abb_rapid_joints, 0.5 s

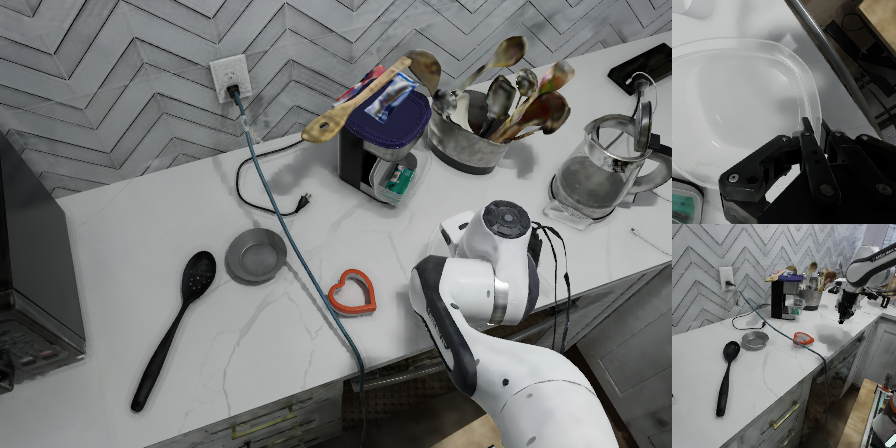R joints -11 -23 -27 -145 -10 131 -74, 346 -277 105, 7 -6 -100, -67 74 -9, 12. Camera 68 146 1138, 44 -23 -87, -46 -89 0
MoveAbsJ [-11.2,-22.9,-27.4,-145.3,-10.3,130.5,-74.2], vmax, fine, tool0;
g_MoveTo 11.6;

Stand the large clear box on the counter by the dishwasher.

MoveAbsJ [-10.7,-17.4,-29.0,-150.7,-9.9,142.2,-76.1], vmax, fine, tool0;
g_MoveTo 0.1;
